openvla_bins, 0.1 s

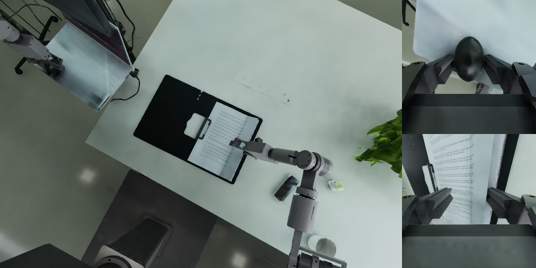R 158 57 1044, -45 -6 89, 77 47 43, 62. L -598 -270 999, 0 19 98, 99 16 -3, 52. Camera 1084, 0 -18 -98

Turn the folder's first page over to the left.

127 128 127 128 128 128 157 128 128 128 128 128 128 39
